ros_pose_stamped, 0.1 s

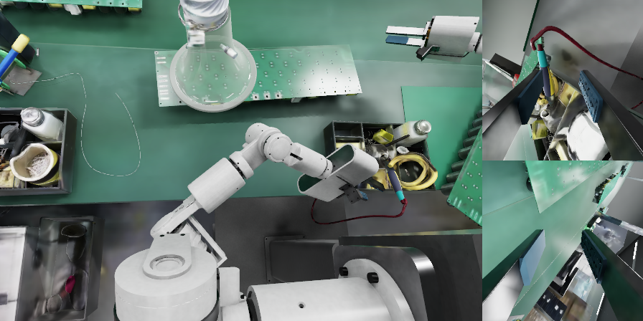R 615 -179 172, 44 75 -49, -5 57 82, 40. L 188 -72 125, -23 -87 -44, -35 50 -80, 41. Camera 94 369 809, 25 -16 -96, -5 -99 15
right_pose: {position: {x: 0.6147, y: -0.1790, z: 0.1719}, orientation: {x: 0.081, y: 0.860, z: 0.457, w: 0.212}}
right_gripper: {position: 0.0402}
left_pose: {position: {x: 0.1880, y: -0.0715, z: 0.1247}, orientation: {x: 0.093, y: -0.844, z: 0.493, w: 0.191}}
left_gripper: {position: 0.0405}

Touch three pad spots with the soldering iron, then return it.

right_pose: {position: {x: 0.6147, y: -0.1788, z: 0.1720}, orientation: {x: 0.081, y: 0.860, z: 0.457, w: 0.213}}
right_gripper: {position: 0.0398}
left_pose: {position: {x: 0.1932, y: -0.0826, z: 0.1262}, orientation: {x: 0.092, y: -0.850, z: 0.482, w: 0.191}}
left_gripper: {position: 0.0392}
